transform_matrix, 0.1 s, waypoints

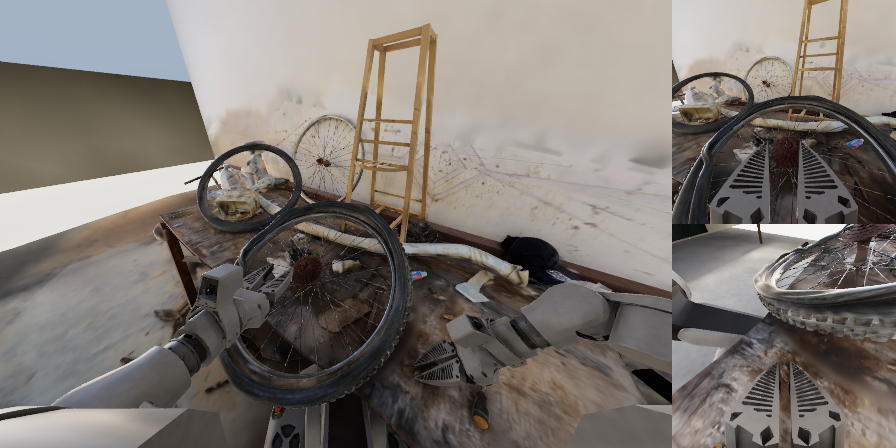R 102 -185 25, 6 60 -80, 99 -12 -1, 16. L 250 175 222, 93 -26 -26, -27 -96 1, 50. Base. Camera -117 26 578, 87 0 -50, 0 -100 0
right matrix: 0.097 0.993 0.063 0.102 0.790 -0.115 0.602 -0.185 0.605 -0.009 -0.796 0.025; gripper: 0.016
left matrix: 0.251 -0.270 0.930 0.250 -0.064 -0.963 -0.262 0.175 0.966 0.006 -0.259 0.222; gripper: 0.050
base: 0.000 0.000 0.000

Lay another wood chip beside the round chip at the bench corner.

right matrix: 0.094 0.994 0.061 0.104 0.788 -0.112 0.606 -0.189 0.609 -0.009 -0.793 0.043; gripper: 0.014
left matrix: 0.252 -0.269 0.930 0.250 -0.066 -0.963 -0.261 0.175 0.965 0.005 -0.261 0.221
